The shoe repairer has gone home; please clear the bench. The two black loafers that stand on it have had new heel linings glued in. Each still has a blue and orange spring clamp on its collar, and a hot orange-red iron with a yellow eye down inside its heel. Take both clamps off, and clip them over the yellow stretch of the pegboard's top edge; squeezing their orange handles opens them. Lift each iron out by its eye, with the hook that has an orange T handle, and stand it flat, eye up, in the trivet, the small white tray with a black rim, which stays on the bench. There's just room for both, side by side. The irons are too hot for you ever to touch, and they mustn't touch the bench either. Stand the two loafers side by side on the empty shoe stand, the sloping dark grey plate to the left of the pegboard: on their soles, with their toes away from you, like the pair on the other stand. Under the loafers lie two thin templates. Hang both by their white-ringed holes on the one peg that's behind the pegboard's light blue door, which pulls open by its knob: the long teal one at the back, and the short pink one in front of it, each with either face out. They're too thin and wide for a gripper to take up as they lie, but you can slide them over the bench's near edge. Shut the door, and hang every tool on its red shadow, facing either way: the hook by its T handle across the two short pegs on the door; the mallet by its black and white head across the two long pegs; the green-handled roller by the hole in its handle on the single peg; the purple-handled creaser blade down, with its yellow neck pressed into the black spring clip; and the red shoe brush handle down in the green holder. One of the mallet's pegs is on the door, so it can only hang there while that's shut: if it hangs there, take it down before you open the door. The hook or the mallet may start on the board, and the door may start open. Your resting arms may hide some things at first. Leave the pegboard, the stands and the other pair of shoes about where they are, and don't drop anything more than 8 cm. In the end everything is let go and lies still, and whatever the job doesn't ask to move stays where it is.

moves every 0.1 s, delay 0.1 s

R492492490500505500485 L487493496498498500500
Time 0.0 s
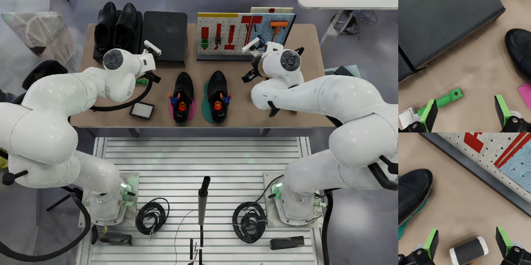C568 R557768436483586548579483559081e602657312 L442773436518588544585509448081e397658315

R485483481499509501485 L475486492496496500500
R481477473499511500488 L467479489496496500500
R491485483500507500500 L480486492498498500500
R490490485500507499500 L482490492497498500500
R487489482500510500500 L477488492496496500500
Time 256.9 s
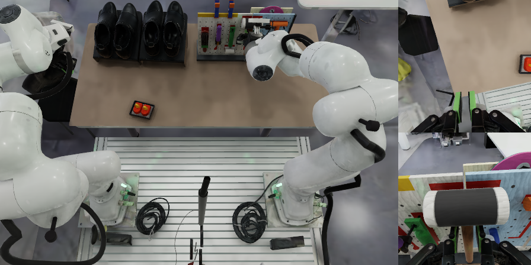C568 R554747473501543590600502498033e597658332 L373732413503598519598501482010e401665285

R501499484500500500505
R500497470
R502493460
R505492461
R505497476
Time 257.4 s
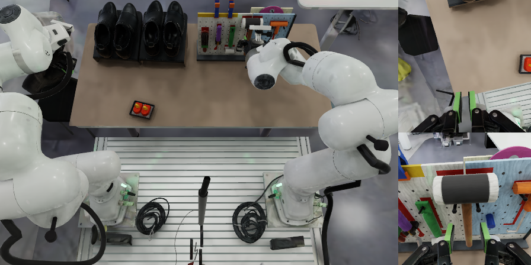C568 R554746459501543590600502498038e598657321 L373732413503598519598501482010e401665285

R507493478
R510490475
R514488469
R511492479
R508496486
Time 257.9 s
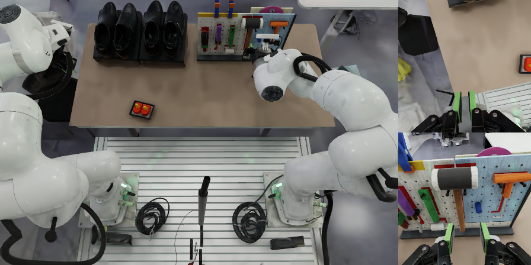C568 R559741448501543590600502498038e602657306 L373732413503598519598501482010e401665285

R506497488
R508494484
R507494486
R505497490
R504498493
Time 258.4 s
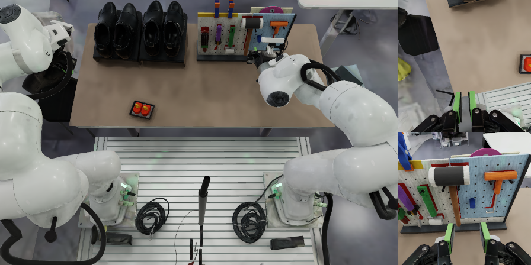C568 R562739442501543590600502498038e603659298 L373732413503598519598501482010e401665285

R504497492
R504498492
R503497492
R503498493
R503499496
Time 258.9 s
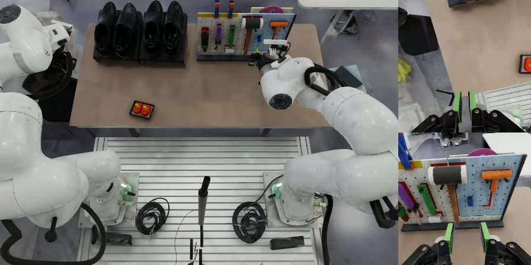C568 R563737439501543590600502498038e604660294 L373732413503598519598501482010e401665285

R502500498
hold
hold
hold
hold
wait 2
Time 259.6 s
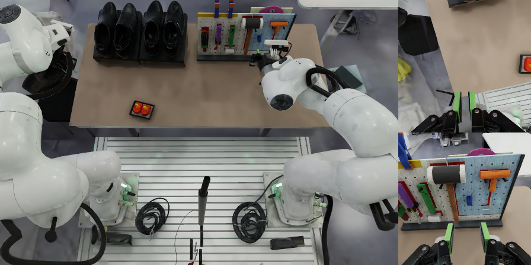C568 R564738439501543590600502498038e604660293 L373732413503598519598501482010e401665285

hold
hold
hold
hold
hold
